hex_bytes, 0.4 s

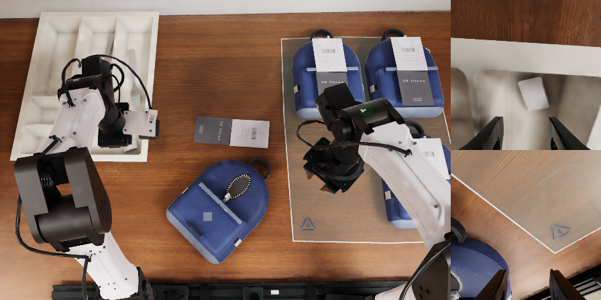R 184 768 193, -15 98 -15, 72 0 -70, 32. L -259 840 323, 0 100 3, 4 3 -100, 32. Camera 896, -2 95 32, 100 2 0

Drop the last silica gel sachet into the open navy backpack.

800800800800800800A897F98038C681480F80AA80
